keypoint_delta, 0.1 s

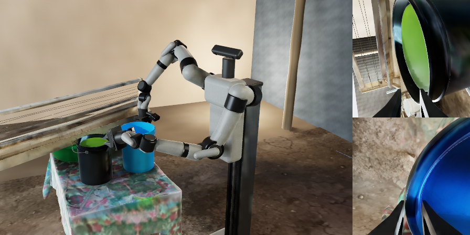R -177 816 2022, 11 99 -3, -62 5 -78, 18. L -325 690 1583, -79 36 49, 28 93 -22, 19. Base. Camera 912, 0 34 94, 100 0 0

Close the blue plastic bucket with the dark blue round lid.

R501446502485501491511500517 L496476511514529482505543482 B500500500
